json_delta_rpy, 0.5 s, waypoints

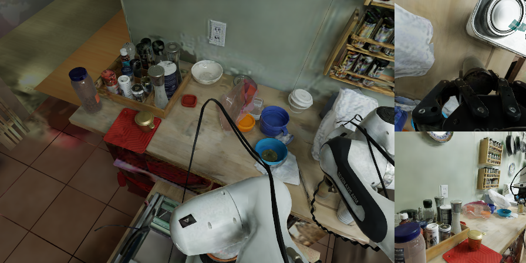R 326 -250 82, 0 -1 -100, -97 -26 0, 49. Camera -193 -16 878, 53 25 -81, 43 -90 0

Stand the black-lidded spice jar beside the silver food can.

{"arm": {"position": {"x": -0.5, "y": 2.7, "z": 0.5}, "rotation": {"roll": 0.7, "pitch": 0.0, "yaw": -0.1}, "grip": 0.32}}
